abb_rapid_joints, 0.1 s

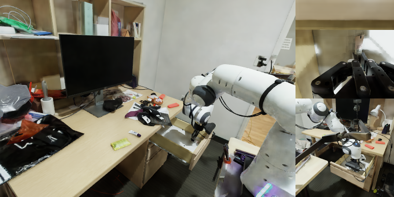R joints -21 88 -35 -81 83 143 -95, 358 -494 -189, 9 0 -100, 7 100 0, 12. Camera 178 585 590, 47 -78 -42, -83 -55 10
MoveAbsJ [-20.9,87.6,-34.5,-81.2,83.1,143.1,-95.3], vmax, fine, tool0;
g_MoveTo 11.5;

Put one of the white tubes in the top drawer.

MoveAbsJ [-21.0,88.1,-34.4,-80.6,82.9,143.5,-94.8], vmax, fine, tool0;
g_MoveTo 0.4;
